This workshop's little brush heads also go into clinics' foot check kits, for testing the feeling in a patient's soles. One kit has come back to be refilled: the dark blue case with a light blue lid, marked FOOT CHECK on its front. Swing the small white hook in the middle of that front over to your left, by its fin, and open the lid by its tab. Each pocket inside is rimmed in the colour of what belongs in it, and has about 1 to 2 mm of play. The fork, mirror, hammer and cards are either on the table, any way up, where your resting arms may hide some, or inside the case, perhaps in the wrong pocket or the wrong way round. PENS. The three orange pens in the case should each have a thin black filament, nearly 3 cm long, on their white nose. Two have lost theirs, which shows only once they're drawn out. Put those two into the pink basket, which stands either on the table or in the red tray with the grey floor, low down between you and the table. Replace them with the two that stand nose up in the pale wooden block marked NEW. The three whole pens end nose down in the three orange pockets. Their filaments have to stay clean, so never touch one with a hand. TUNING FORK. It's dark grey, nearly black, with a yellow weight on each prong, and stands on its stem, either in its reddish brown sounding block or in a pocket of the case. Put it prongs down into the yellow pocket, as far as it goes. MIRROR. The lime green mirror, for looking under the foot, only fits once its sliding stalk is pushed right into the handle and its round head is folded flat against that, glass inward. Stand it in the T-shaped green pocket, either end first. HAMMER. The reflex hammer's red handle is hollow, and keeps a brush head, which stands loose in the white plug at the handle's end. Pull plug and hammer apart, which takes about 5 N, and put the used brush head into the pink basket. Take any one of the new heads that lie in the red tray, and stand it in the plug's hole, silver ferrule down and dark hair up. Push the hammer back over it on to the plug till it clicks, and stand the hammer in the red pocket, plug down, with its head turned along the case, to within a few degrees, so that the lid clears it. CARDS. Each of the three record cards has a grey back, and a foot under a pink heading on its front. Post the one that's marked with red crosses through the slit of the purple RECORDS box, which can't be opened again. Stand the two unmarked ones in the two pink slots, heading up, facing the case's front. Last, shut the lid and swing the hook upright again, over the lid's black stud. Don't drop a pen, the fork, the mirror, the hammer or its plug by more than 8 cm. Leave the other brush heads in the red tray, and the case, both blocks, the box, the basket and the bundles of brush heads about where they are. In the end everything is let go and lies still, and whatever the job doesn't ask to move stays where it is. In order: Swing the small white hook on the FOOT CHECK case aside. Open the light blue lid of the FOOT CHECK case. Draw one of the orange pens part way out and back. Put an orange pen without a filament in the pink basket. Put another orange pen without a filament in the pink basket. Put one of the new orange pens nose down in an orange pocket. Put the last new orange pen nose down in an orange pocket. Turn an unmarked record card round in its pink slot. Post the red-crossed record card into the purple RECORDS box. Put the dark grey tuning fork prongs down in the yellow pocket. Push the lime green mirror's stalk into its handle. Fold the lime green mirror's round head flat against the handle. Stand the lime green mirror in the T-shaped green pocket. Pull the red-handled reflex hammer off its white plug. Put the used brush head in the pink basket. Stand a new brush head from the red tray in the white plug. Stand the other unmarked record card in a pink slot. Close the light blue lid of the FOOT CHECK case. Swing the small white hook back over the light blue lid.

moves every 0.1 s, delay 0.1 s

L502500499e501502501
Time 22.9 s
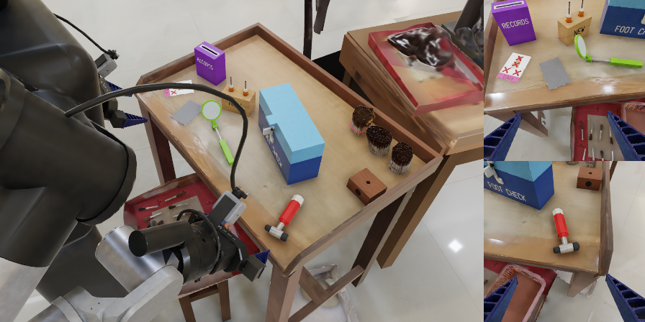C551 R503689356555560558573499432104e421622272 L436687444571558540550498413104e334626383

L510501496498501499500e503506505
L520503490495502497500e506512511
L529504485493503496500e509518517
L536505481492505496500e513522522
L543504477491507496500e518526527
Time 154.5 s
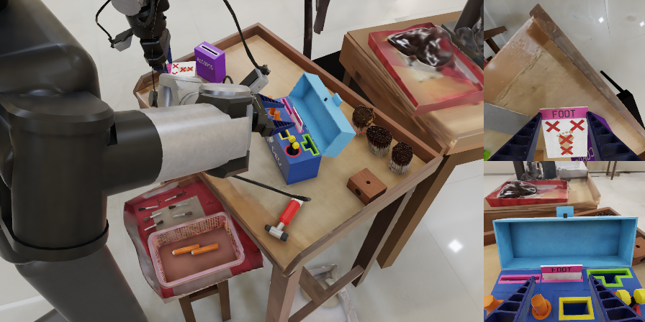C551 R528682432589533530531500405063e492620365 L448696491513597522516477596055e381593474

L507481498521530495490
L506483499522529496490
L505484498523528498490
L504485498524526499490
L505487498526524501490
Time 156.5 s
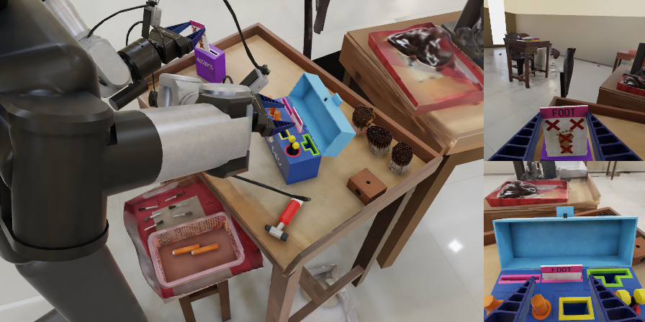C551 R528682432589533530531500405063e492620365 L472666502566495575575487434055e386617466

L502509502
L500502501
hold
hold
L502500502501500502490
L504500504501500504490
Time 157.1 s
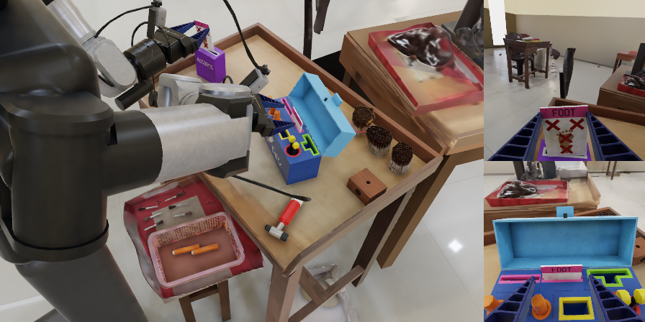C551 R528682432589533530531500405063e492620365 L473669503566496575575489434055e388618466

L505500505
L505500505
L504501504
L503501502
hold
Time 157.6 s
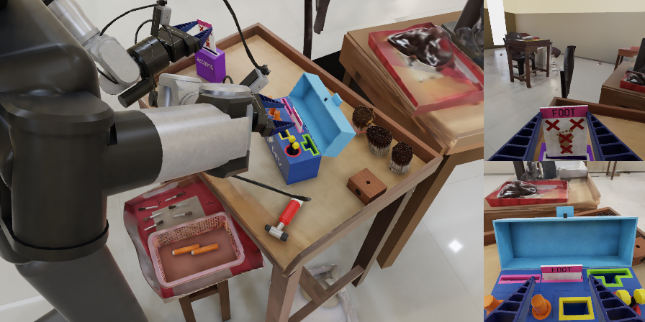C551 R528682432589533530531500405063e492620365 L474669504566497575575491434055e389618466

hold
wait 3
L501501500
L501502500
L500503500
L499503500
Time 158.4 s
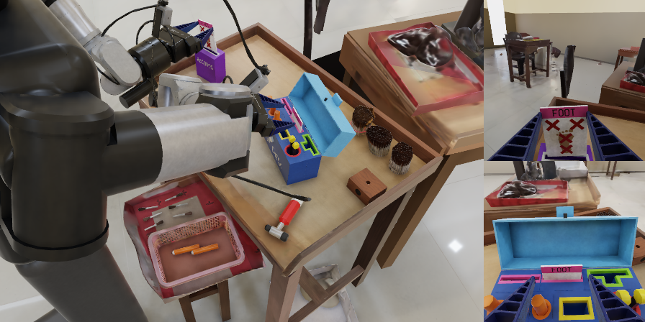C551 R528682432589533530531500405063e492620365 L475670505566497575575491435055e389618465

L499504500
L498505500
L498506500
L499507500
L500508500
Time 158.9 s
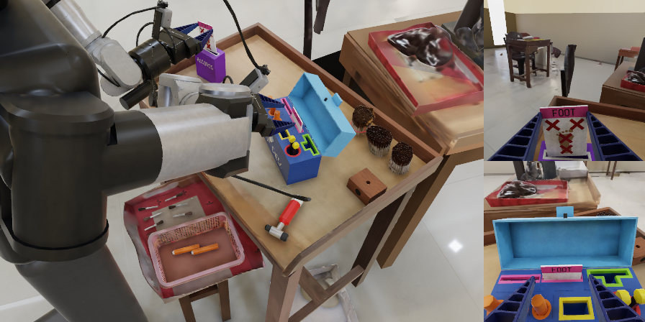C551 R528682432589533530531500405063e492620365 L475672505565497576575490435055e390619465

L500505500
L499503499
L499501499
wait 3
L503504497505501505490
L506507494510500510490
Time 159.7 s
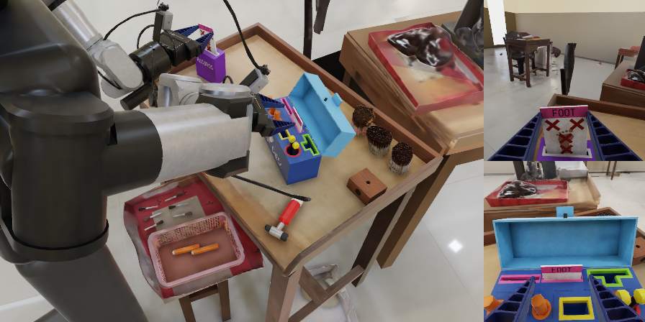C551 R528682432589533530531500405063e492620365 L475674504566497575575495434055e391621464

L505511495507500506490
L501514498
L498515501
L500515500
L501511501
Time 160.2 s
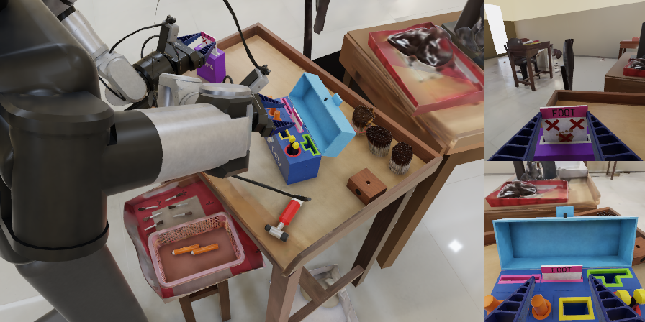C551 R528682432589533530531500405063e492620365 L476680503566496575575502434055e394625461

L500508501
L500504501500500501514
L500502500500500501514
L500501500500500500512
hold
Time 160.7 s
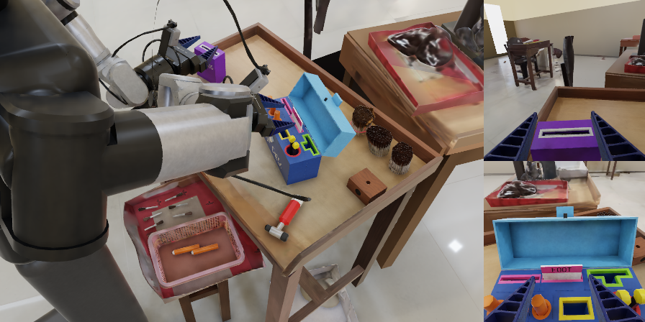C551 R528682432589533530531500405063e492620365 L476682503566497575575503434067e395627459

hold
hold
hold
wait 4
R499491493499501505482 L494498493
R498483486497501509482 L488496486
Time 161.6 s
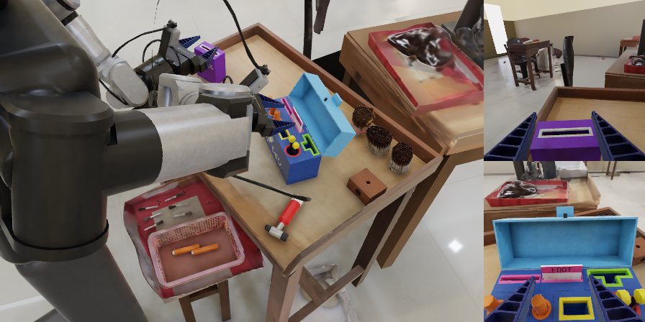C551 R528682431589536529531500405056e495618362 L476681502566496575575503434067e394627459

R496485475494500518490 L486496485
R491495466492500526500 L488496487
R493498467493501525500 L493498494
R492501472495500522500 L498500498
R494502478496500516500
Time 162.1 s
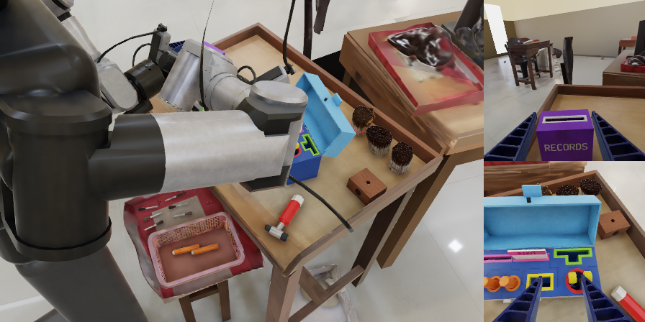C551 R526679416569570520530499405046e510609351 L471680497566497575575503434067e391626460

R496501484497500511500
R497501493499500506500e506491494
R500501497e503493499
hold
hold
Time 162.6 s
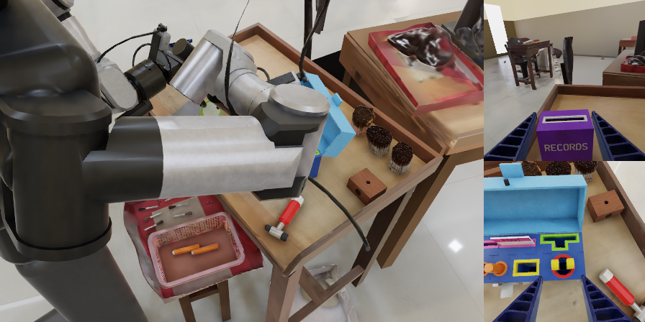C551 R525679412561577519530499404046e514605345 L471680497566497575575503434067e391626460

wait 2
R504506501499498501500
R509512502499496501500
R512513500
R510513499499499500500
R509512501
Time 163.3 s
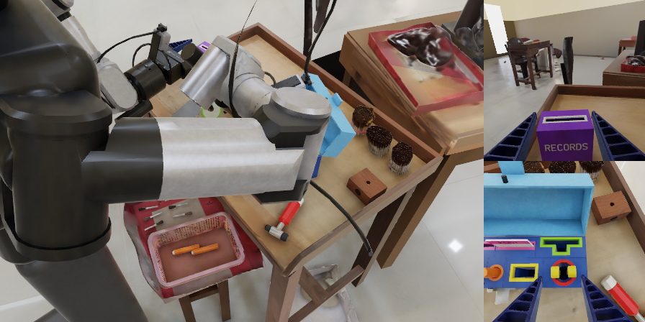C551 R528683413560577521534499406046e515606344 L471680497566497575575503434067e391626460

R508511500
R504507499500500500460
R501504499500500500460
R500502499500500500468
R500502498499500500470
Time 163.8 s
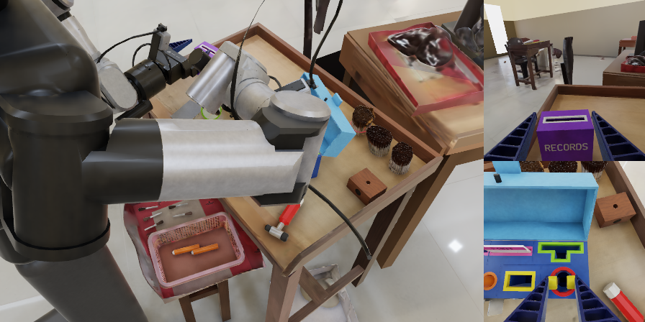C551 R530685414560577521534499406031e514607344 L471680497566496575575503434067e391625461

R500502498499500500470
R500502498499500500470
R500502498
R500502498
R500502498
R500502498
R500502498
R500502498
R500502498
R500502498
R500502498
R500502498
R500502498
R500502498
R500502498
R500497499 L499489502495497501500
R501492500 L498477503490493501500
R501485501 L499476494481489500460
R501479503 L496484485472486501461
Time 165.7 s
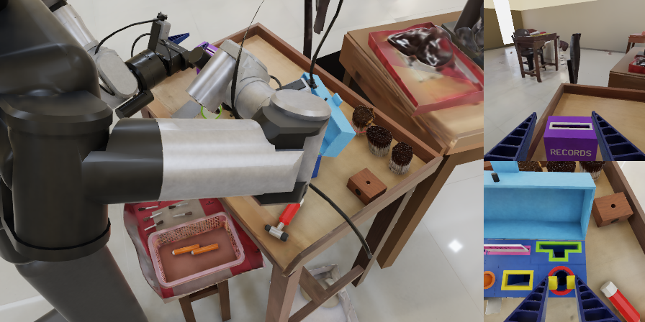C551 R530683413560578520534498406031e515605344 L469675498557510581582496443054e389620464

R501478503 L500493475468487500474
R501479503 L505499469467489499493
R501479503 L511503461466491498500
R500478503 L515500457467493496500
R500478503 L522495450467496493500e503499500
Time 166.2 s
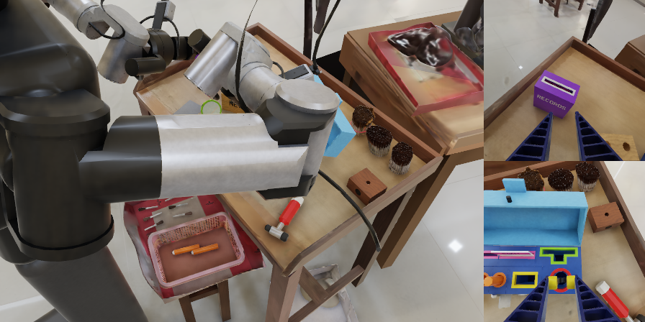C551 R530674413560578520534498406031e517601344 L471676481541558570591469473029e390613468

R500478503 L526491447467497491500e501500500
R501477503 L531484447467499488500
R501475504 L533477449469501486500
R499472504506501502490 L532467456471502484500
R497470504511503505490 L531462460473502483500
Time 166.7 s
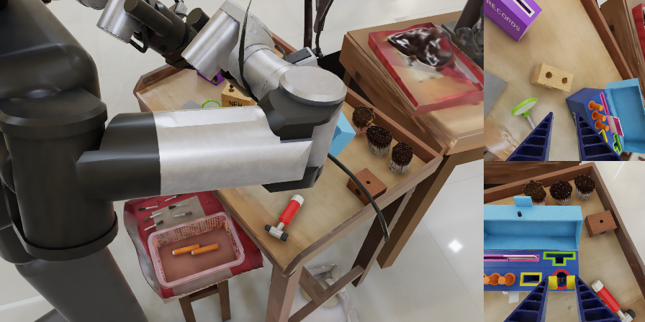C551 R530664413559578521533501406031e519596340 L486666454556578528581442500029e388611469

R493479505521507511490e511490468 L530455467475502479500
R488489506528509516490e510501454 L527453470476503477500
R488494503528510520490 L517463481480503478500
R488494506528510522490 L511473488484503479500e468516490
R490493505527510524490 L504494494489502485500e474520488
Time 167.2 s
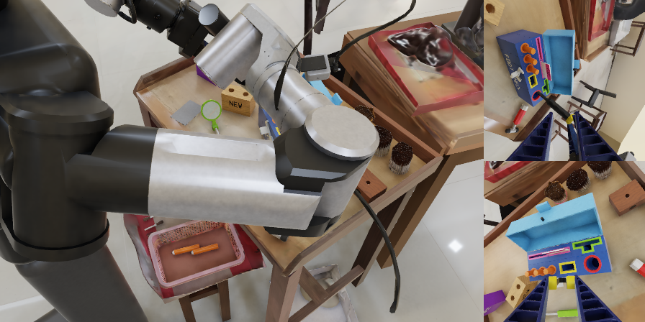C551 R525657416541578548509550414031e522596321 L498645441584554497553419522029e378611468

R490493504525510525490 L501507498493500490500
R491493504523510527490 L499509500497499496500
R490493505522509528490 L499504500
R493493504520508530490
R493494503518507531490
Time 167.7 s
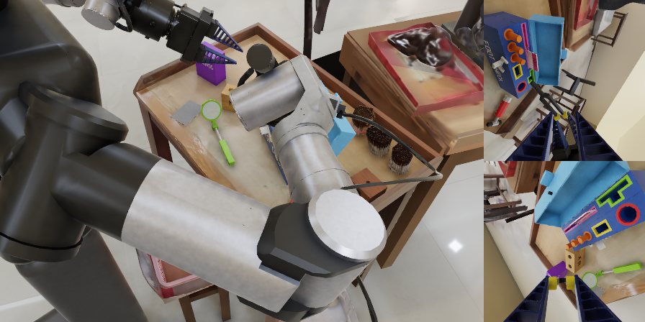C551 R518654419511566575462572442031e519600301 L498647440588546494546416527029e372617465

R498494503514507528490
R497495503512505526490
R499497502508503518490
R502501500504503511490
R501499501502501505490
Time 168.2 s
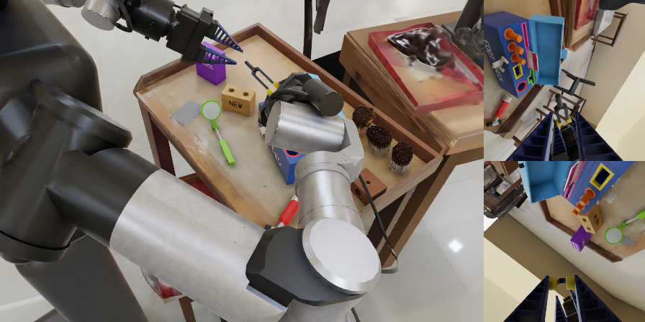C551 R516652420493552585431560458031e516602294 L498647440588546494546416527029e372617465

R501498501
R501498501
R501498501
R501498501
R501498501
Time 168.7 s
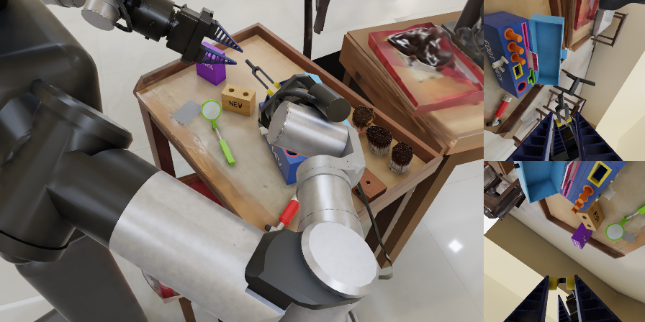C551 R516652420493552585431559459031e516603294 L498647440588546494546416527029e372617465

hold
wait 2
L508506501
L515511501500499500500
L516512500
L515510499
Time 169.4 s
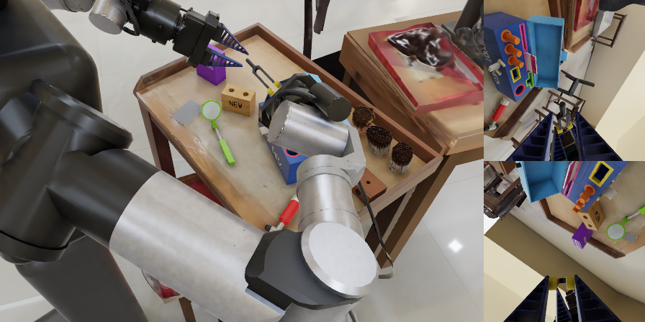C551 R516651420493552585431559459031e516603294 L503650441589546495546416528029e375620464

L509505500500500501472
L503502500500500501472
L500501500500500500485
L499501500500500500492
L499501500500500500492
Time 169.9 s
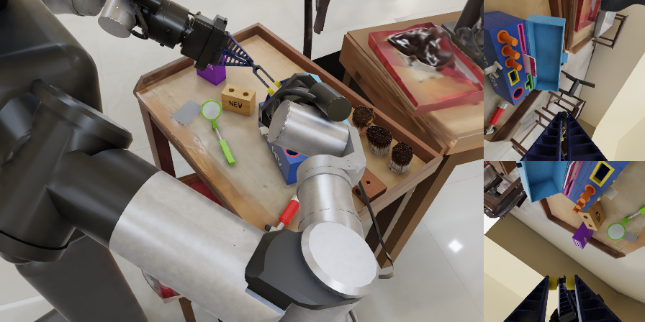C551 R516651421493552585431559459031e516603294 L505651440588546495546416528008e378621463

L500500500500500500492
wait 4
R499500500500500500516
R499500500500500500516
R500500500500500500514
hold
hold
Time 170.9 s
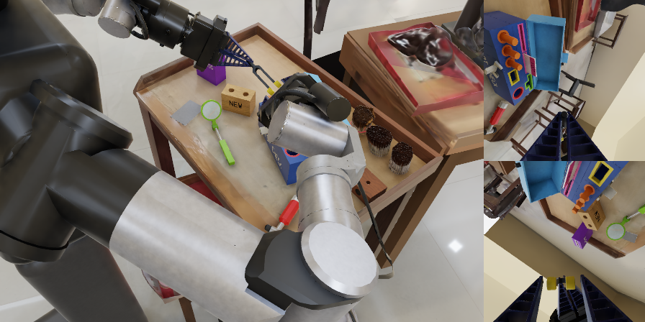C551 R516651421493552585431559459045e516602293 L505651440588546495546416528008e378622463

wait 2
R501494489
R501487479
R500494475501496490500
R499504476501492480500
R496517480500490473488 L503502498508504500492
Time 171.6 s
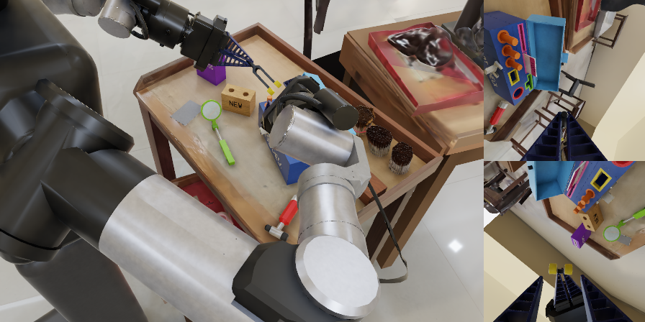C551 R517649412496551586443569456045e514599287 L505651440588546495546416528008e380621464

R494524485501488467488 L506504496515508500492
R490530488499486466493 L511507493525513499492
R492530489498487466500 L514509492532516499492
R494527491498487467500 L515510489533517499492
R494528490497488467500 L516510489533518499492
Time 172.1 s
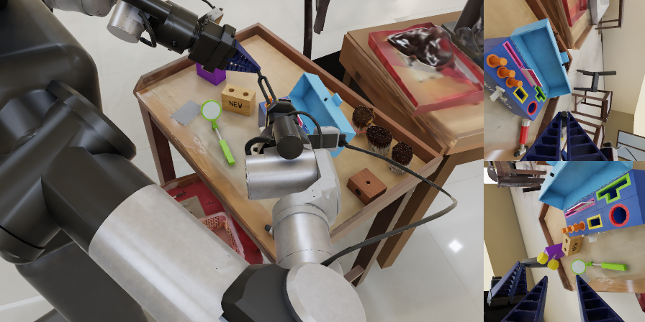C551 R515662406509550586508586449034e508604282 L511655437588547496545414476008e387618466

R495528490496488466500 L515511489533518499492
R494528490495488467500 L516509490533518499492
R495527490494488467500 L515510489533518500492
R494528490493488466500 L516509490533518499492
R494529490492489467500 L515510489533518499492
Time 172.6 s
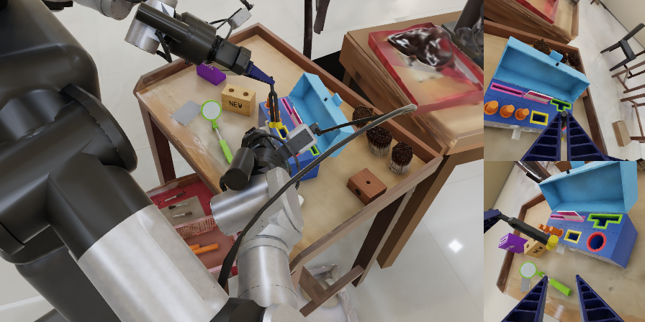C551 R514676401521547585570554453034e499617279 L519660432587549496526448419008e401613466

R493530489491489468500 L515510490533518499492
R495528490491490470500 L514509490530517500492
R496527491491492473500 L513508492528515500493
R498520493493495482500 L509509495519511499492
R498514495495497490500 L505512497511507500492
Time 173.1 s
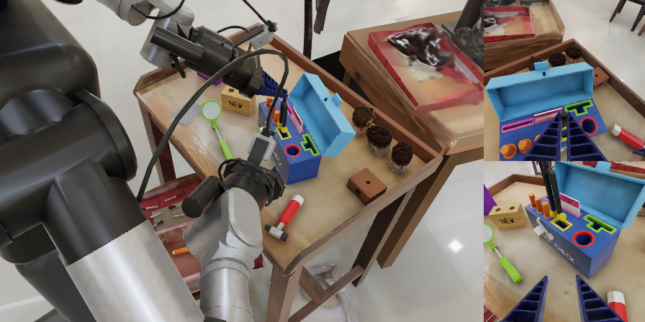C551 R513687398531545584593505463034e490627278 L525664427587550497499495400008e412608465

R499507498498498495500 L502509499505503501492
R498504498 L502502498
R499503498
R500502498 Le498504499
R500502498 Le498504499
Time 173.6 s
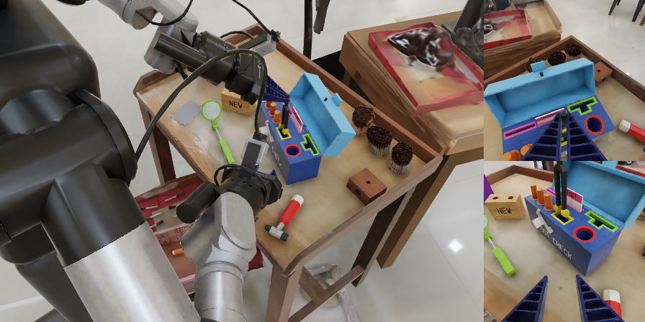C551 R512689398532545583594500465034e488628278 L526666427586550496496499400008e413608464

hold
hold
hold
hold
hold
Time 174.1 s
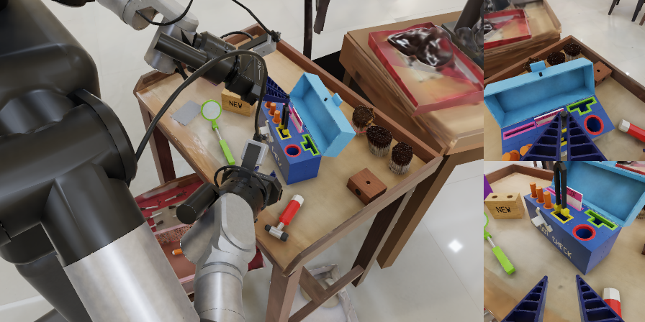C551 R512689397532545583593500464034e488628278 L526666427586550496496499400008e413609464

L500500499500501500492
L500500498500503501493
L500500499500503501492
L501499502
hold
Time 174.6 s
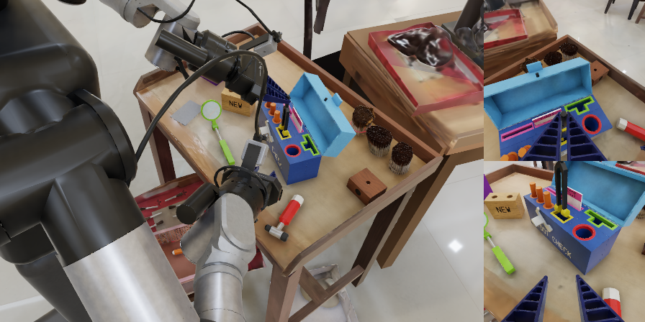C551 R512689397532545583593500464034e488628278 L526666426586551494494499400008e413608464

hold
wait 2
L499503501
L498506501500502500492
L498508501
L499508502
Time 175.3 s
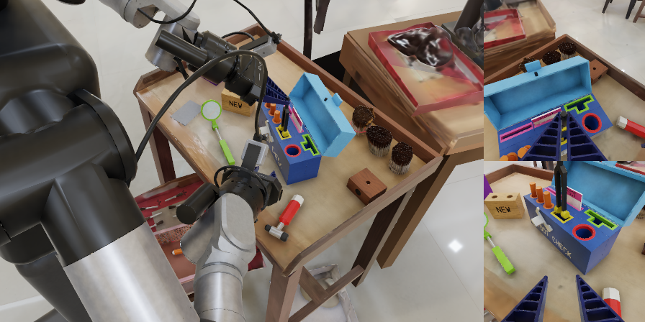C551 R512689397532545583593500464034e488628278 L526668427586551492492499400008e413608464

L500508500
L500509500
L500506500
L500503500
hold
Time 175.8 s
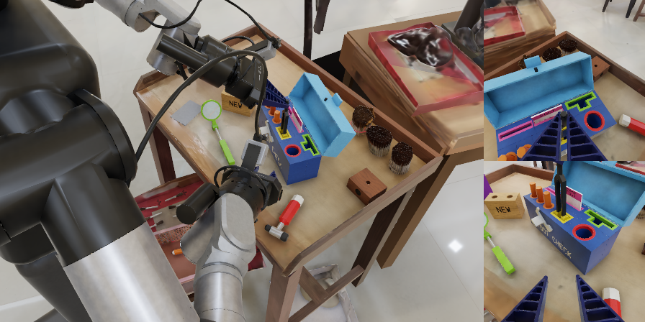C551 R512689397532545583593500464034e488628278 L526670427586551492492499400008e413610463

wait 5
L499506500
L498513499
L498516500
L499516500
L500516500
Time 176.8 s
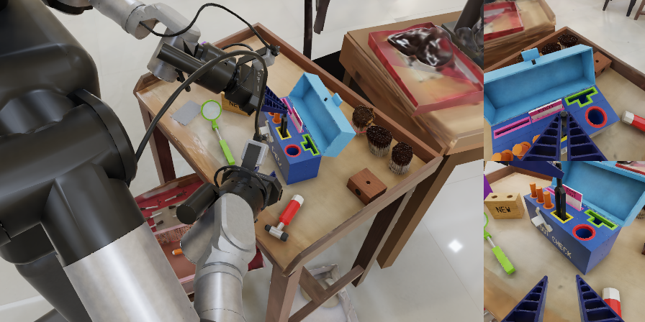C551 R512689397532545583593500464034e488628278 L525676427586551492492499400008e412614462

L500516500
L500515500
L501515500
L501513500
L501511500
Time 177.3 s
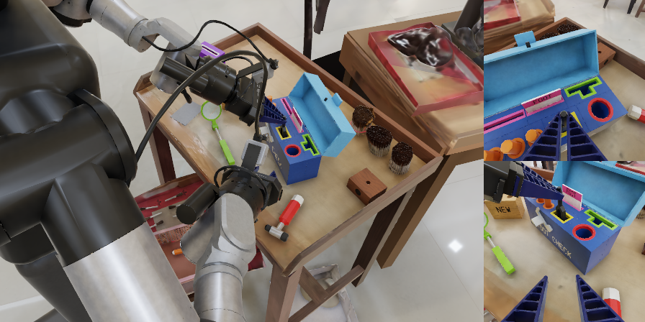C551 R512689397532545583593500464034e488628278 L525685427585552492492499400008e412619459

L502508500
L502506500
L502501500500500500514
L502499500500500500512
L501499500500500500509
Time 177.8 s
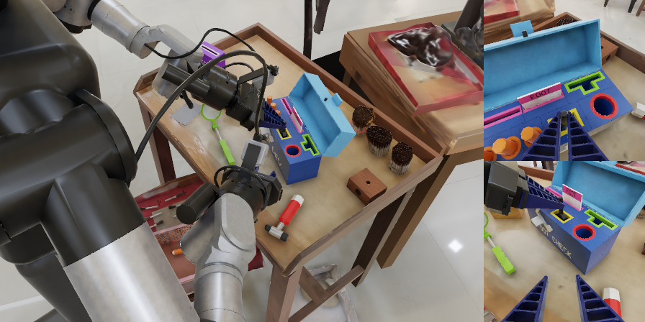C551 R512689397532545583593500464034e490627279 L526687427585552493492499400019e412621458

hold
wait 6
R494497507493496499500 L492491500
R488493513485491499500 L483484501
R480498526479482498500 L475476512
R476511531474477498500 L470471521
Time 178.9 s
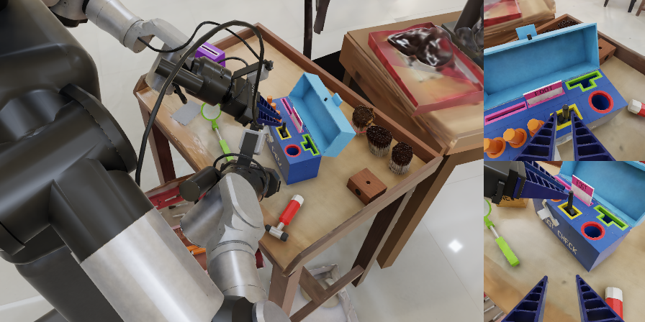C551 R507690401522562576597494477034e501622291 L520682429585552492491499400019e406617462

R477519531473475499500 L467481536
R478523531474474499500 L465494542
R483523528477475500500 L462506548
R486520526480477502500 L462509548
R493514519486484501500 L466509545
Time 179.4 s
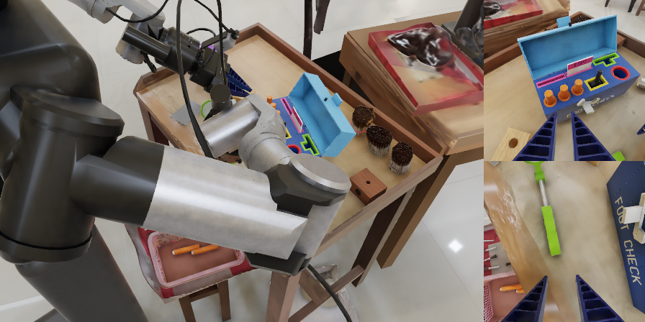C551 R493702415491590543597498526034e516612326 L501678449585551491491499400019e388608470

R498508514491489500500 L469509542
R500505505495495500500 L479505530
R503501503 L485503522
R502500499 L493500511
L497500506
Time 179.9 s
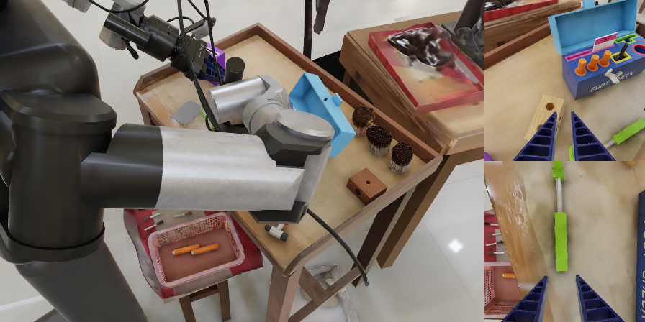C551 R492705418487593535594500534034e515610339 L491681462585552492492499400019e378605471

hold
L500500502
L500500502
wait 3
R498510503
R496520506500499500500
R496522506
R499520506
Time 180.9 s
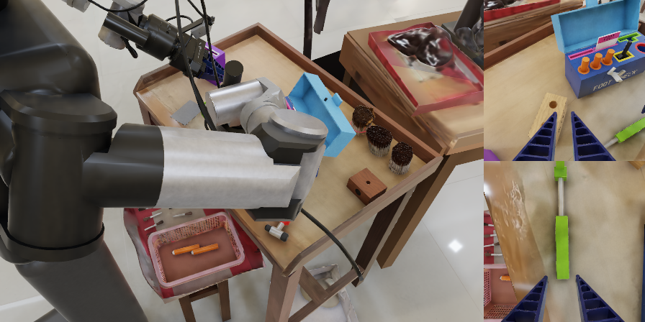C551 R491710421487593535593500536034e513612341 L491681463585552492492499400019e377605471

R500511504500500500465
R500505500500500500465
R500502499500500500480
R500502499500501500485
R500502499500501500485
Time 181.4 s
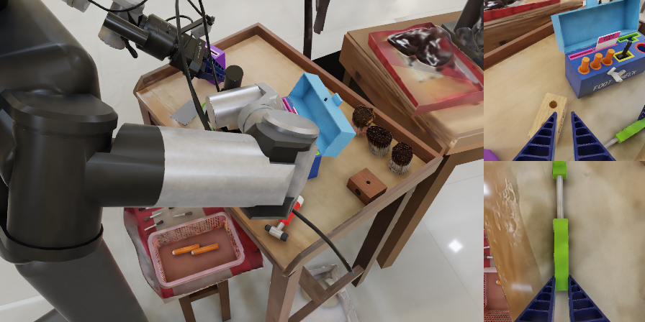C551 R491712422487593535593500536016e511614343 L491681463585552492492499400019e377605471

R500502499500500500485
R500502499
R500502499
R500502499
R500502499
R500502499
R500502499
R500502499
R500502499
R500502498
R500502498
R500502499
R500502499
R500502498
R500497499 L507485497498496495505
R500492501 L514471494495493491505
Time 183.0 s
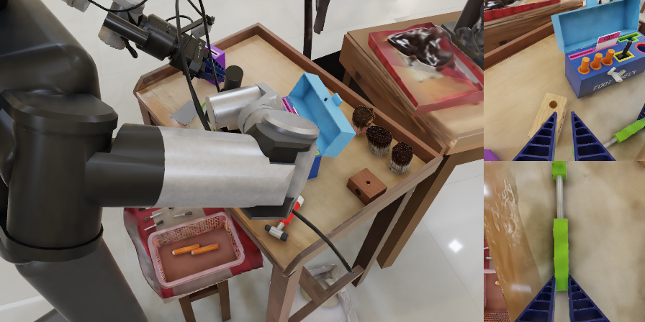C551 R491712422487593535593500536016e512613341 L492679463587550495494499400021e376607470

R505481495501501502490 L524454486491490487500
R510471490502503503490 L529443485490488484500
R524466479504506505490 L529442484490489482500
R531464474507508508490 L526447486491490483500
R541461479509511508490 L518461490493493488500
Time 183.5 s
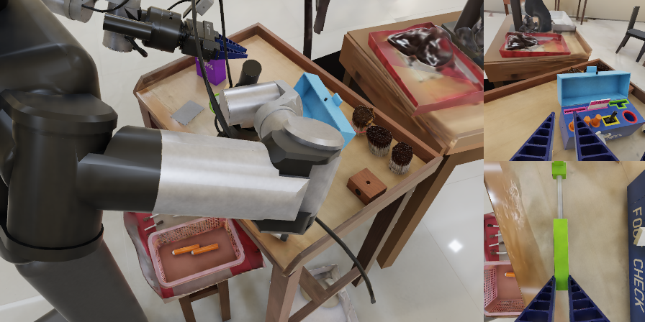C551 R501699413483590540596506528016e518607331 L505653458597524507511483402024e373617465

R539456489509511509490 L513472492495496492500
R537452508510511508490 L506487496497498496500
R536452522511511507490 L502495497
R527457531510509505490
R523464533508507503490 L501499498
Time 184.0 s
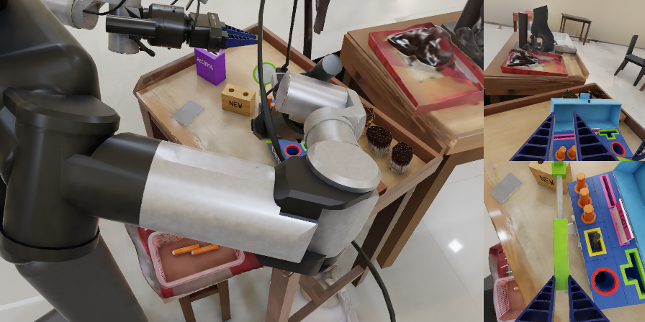C551 R518677416479579558598516512016e522599317 L508647456598518510514478404024e374623461

R512473528506504502490 L501499498
R509481520504503500490 L501499498
R504490511
R502494506e499504501
R501497502e499504500
